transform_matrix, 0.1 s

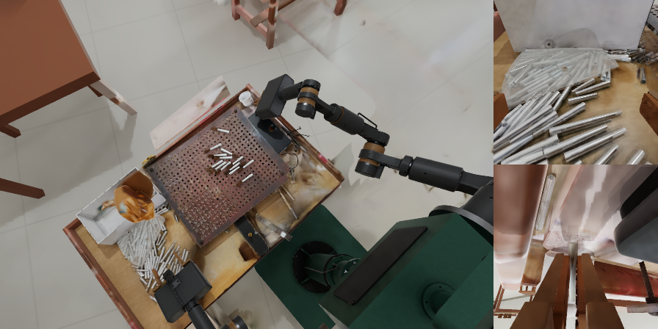R 670 -149 50, 52 25 -81, -44 90 -1, 3. L 436 428 76, 93 1 -36, 0 -100 -3, 72. Camera 316 202 1016, 20 -17 -96, -65 -76 0
right matrix: -0.729 -0.442 0.522 0.670 -0.364 0.897 0.252 -0.149 -0.580 -0.006 -0.815 0.050; gripper: 0.003
left matrix: 0.359 0.002 0.933 0.436 -0.022 -1.000 0.011 0.428 0.933 -0.025 -0.359 0.076; gripper: 0.072

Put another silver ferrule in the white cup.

right matrix: -0.730 -0.440 0.523 0.667 -0.361 0.898 0.252 -0.151 -0.580 -0.005 -0.814 0.066; gripper: 0.000
left matrix: 0.359 0.003 0.933 0.436 -0.022 -1.000 0.011 0.427 0.933 -0.025 -0.359 0.078
